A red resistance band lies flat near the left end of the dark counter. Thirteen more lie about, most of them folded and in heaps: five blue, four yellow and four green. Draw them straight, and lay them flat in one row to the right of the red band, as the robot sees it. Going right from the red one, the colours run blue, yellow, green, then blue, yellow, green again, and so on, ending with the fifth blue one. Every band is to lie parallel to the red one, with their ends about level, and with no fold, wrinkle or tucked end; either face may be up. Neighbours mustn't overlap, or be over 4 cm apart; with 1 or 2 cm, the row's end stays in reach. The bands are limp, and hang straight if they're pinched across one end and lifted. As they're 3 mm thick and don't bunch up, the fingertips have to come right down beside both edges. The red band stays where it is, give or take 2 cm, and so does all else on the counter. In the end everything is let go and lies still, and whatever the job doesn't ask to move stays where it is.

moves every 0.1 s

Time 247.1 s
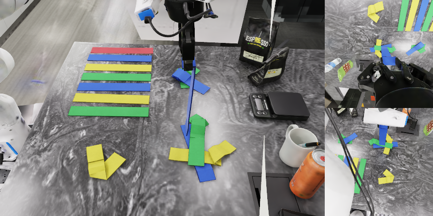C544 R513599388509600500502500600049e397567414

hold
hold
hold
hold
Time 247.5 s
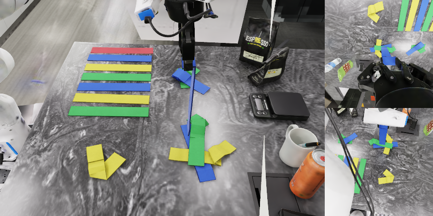C544 R513599388509600500502500600049e397567414

hold
hold
hold
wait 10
R497500507500500501490
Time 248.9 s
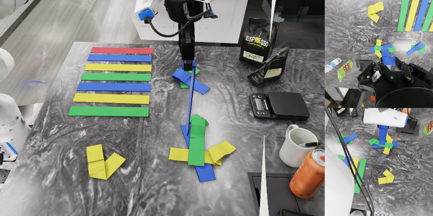C544 R513599389509600500502500600049e396567414

R495501512500500502490
R490508523500500504490
R485514532499501505490
R480521537499502505490
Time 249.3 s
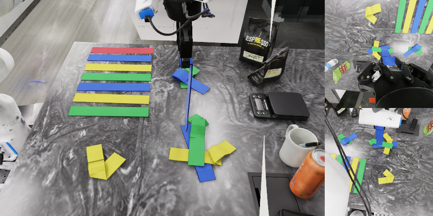C544 R511602395506600502500498600049e395566416

R476525538498502505490
R478522529498503503490
R476526521498503503490
R473530515498503502490
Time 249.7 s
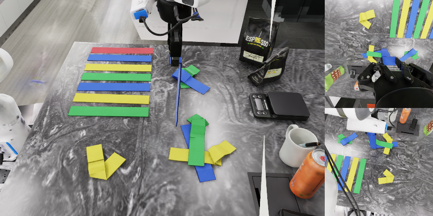C544 R505609405501600502500498600049e388562419

R473531511497503502490
R467528507497503501490
R460523505497503499490
R464516502498502498490
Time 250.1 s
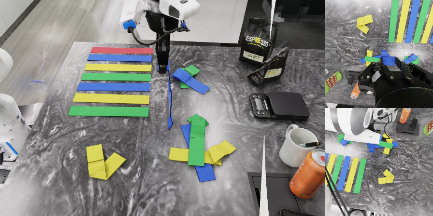C544 R496617409498600502500498600049e379559420

R458509499498502498490
R455504498498502498490
R457501497498502498490
R455503496498502498490
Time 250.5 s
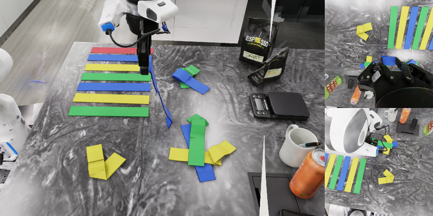C544 R484619410498600502500499600049e366556422

R454505495498502497490
R458507494498502497490
R460515493498502498490
R463521493
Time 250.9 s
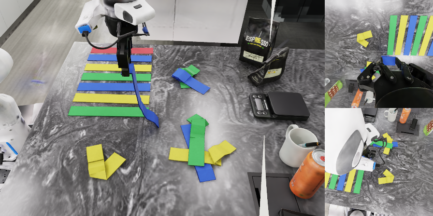C544 R470621410498600501501499600049e353555424

R464527493499502499490
R466531493499501500490
R467533493
R469533493499501500490
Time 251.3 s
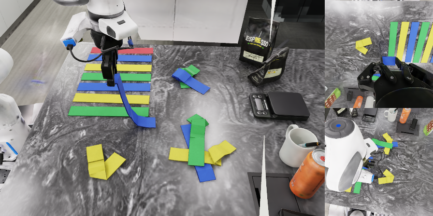C544 R460630410495600501502499600049e345555425

R479523493
R479523493
R478524494499500499490
R474529494
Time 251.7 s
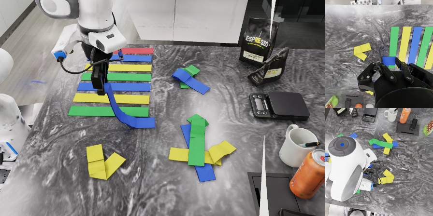C544 R451640410493600501503499600049e337556426

R481521493
R480522493
R479523493499500499490
R475527493
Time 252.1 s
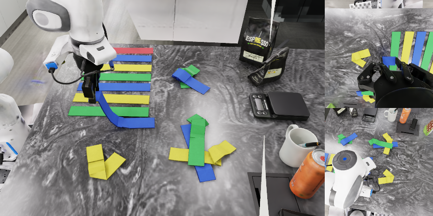C544 R444648410492600501503499600049e332558427

R483520493
R482521494499499499490
R480522494
R476527494499499499490
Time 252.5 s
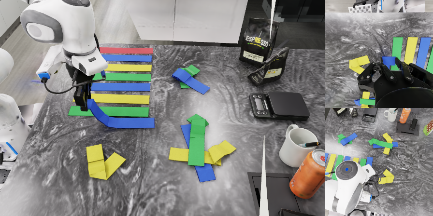C544 R435657410490599500503500600049e327559428

R483520494
R482521494500500499490
R481523494
R478528494500500499490
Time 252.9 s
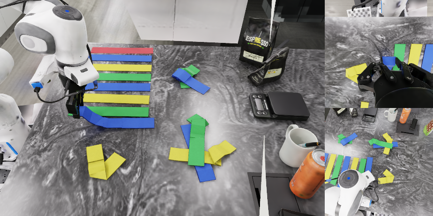C544 R427666410488599500503500600049e322561429

R476532494500499500490
R475533494
R484523494
R489513495
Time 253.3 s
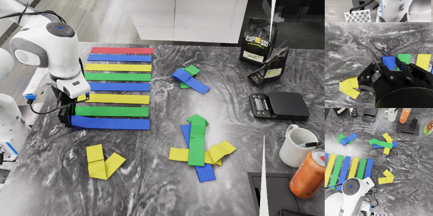C544 R418677410486599500502500600049e319563430

R493505495
R498499495
R502497495
R506495495
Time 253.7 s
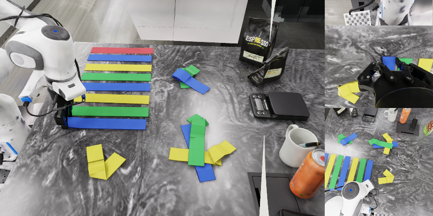C544 R415678411486599500502500600049e316564430

R507495495
R508495495
R508495495
R508495495500500499517
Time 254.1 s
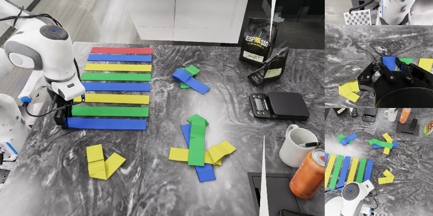C544 R415678410488599500502500600049e315565430

R506496497500500500517
R505496498500500500517
R504497499500500501512
R502498500
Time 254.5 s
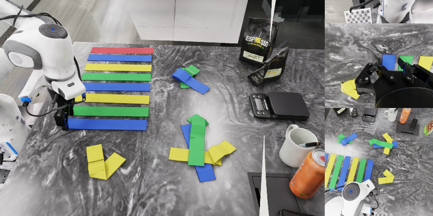C544 R417677409489599500502500600066e315565430

R500498501
R499486501
R498474501
R497452501
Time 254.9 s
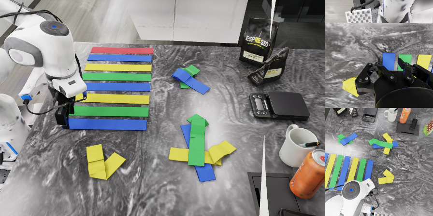C544 R418673409488599500502500600066e315565430

R496435502
R495447502
R494466503
R492486503
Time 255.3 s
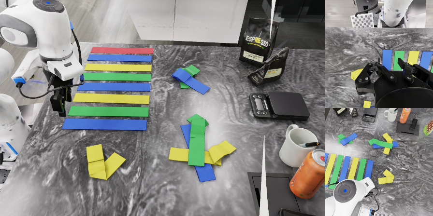C544 R419659408489599500502501600066e311567431

R492497503
R494500503
R497500503
R498500502
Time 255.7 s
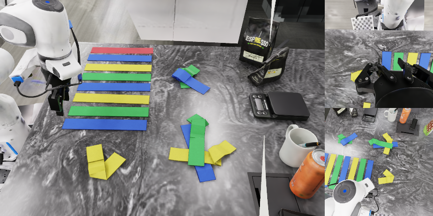C544 R417658409487599500502500600066e310568431

R499500502
R500500502
R500500502
hold
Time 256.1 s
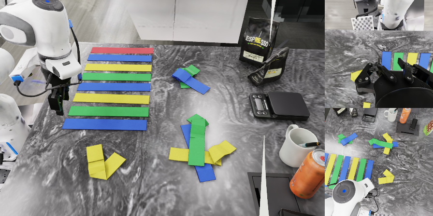C544 R417658409487599500502500600066e310568431

hold
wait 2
R501501500500502500500e500500500
R504501497499505499500e503498501
R509501494498511498500e507496501
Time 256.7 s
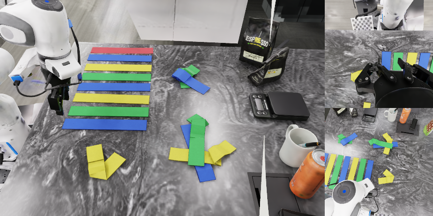C544 R417658409487599500504500600066e310568432

R515500490497518497500e512493501
R522500486496525496500e519489501
R529501482495530496500e526485500
R534501478495535496500e533481499
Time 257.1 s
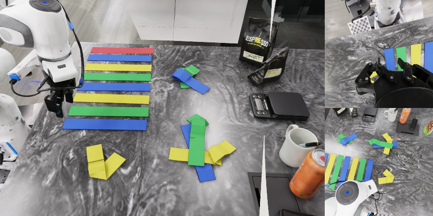C544 R419658406491600500522502597066e311568433

R537501475495538496500e538479498
R539502472495540496500e542478497
R540503470495542496500e543479495
R540504468495542495500e544480494
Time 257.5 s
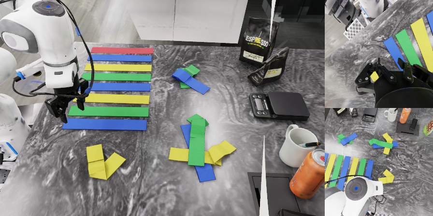C544 R429658398496600499562503579066e320563434

R539504467495541495500e544482492
R537505467495540496500e542484492
R534505468496537496500e540485491
R531505470496533497500e537487490
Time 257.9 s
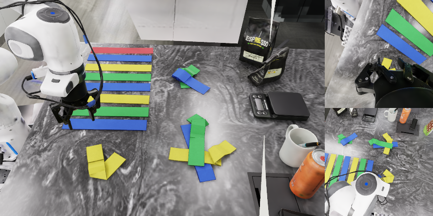C544 R437659390501600497587501549066e328559433

R527505473496529497500e533489491
R523505477496523498500e528492491
R518504483497516499500e522494492
R514502488497510499500e516495494
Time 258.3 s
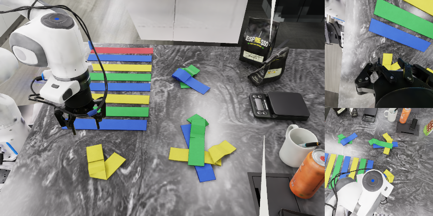C544 R441660385502600496595499530066e334558432

R511501491497506500500
R510501493497504500500
R509501493497503500500
R508501493497502500500
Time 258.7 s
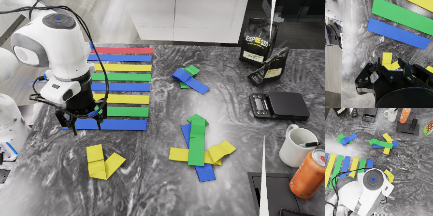C544 R442660385502600495596499527066e335557431

R507501495
R505502497
R503501499
hold
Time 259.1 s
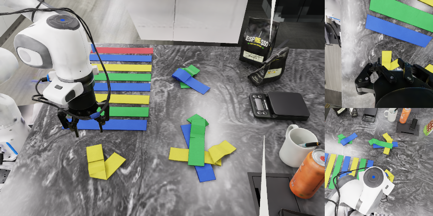C544 R443661383502600493597500526066e337557430

hold
hold
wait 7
R499514500
R500530499
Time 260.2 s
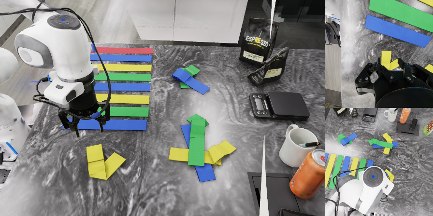C544 R444661383502600493597500526066e337557430

R500535499
R500541498
R500542497
R500537496
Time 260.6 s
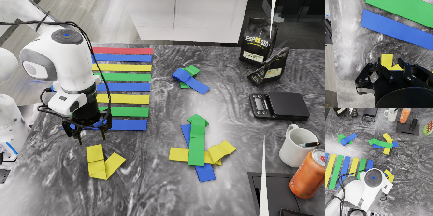C544 R444671383502600493596499526066e341556428

R500532496
R500523496
R500516496
R499511496
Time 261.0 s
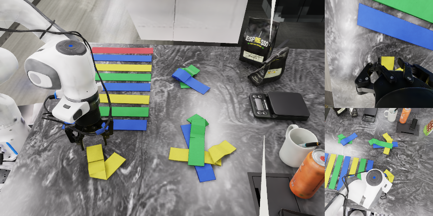C544 R444677383502600493596500527066e346555427

R499508496
R498507496
R498507496
R498507496
R498507496
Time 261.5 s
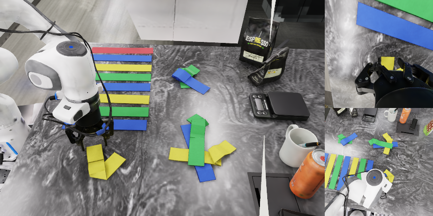C544 R444678383502600493596500527066e346555426

R498506496
R498505496
R499504497
R499502498
